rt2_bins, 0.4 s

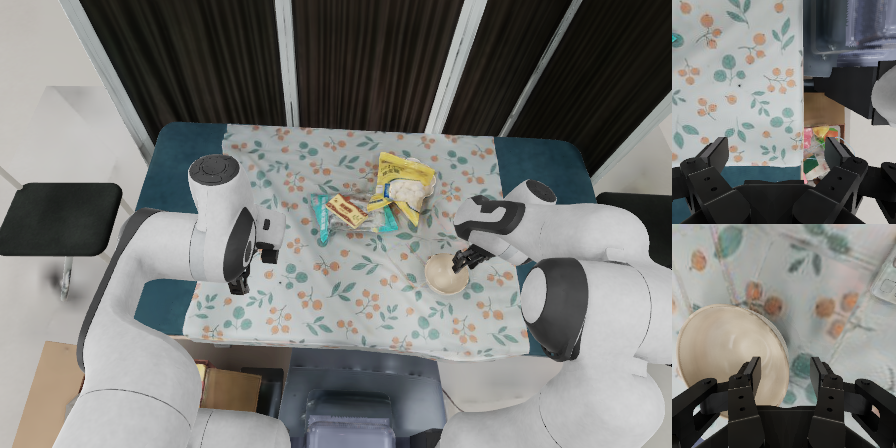R 465 -281 58, -10 23 -97, 38 -89 -25, 44. L 325 241 295, -4 1 -100, -100 4 4, 85. Camera -20 57 1113, 49 1 -87, 4 -100 1

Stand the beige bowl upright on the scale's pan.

0 126 128 128 127 128 129 253 128 128 128 128 128 128 0
